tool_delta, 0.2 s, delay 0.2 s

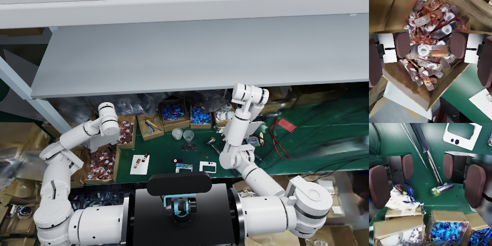R 227 1139 528, -18 98 -3, -97 -18 -16, 57. L -502 1179 497, -35 93 -10, 78 35 53, 56. Camera 1277, -1 86 52, 100 2 0

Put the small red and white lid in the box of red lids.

R500500500 L496507525500499501499
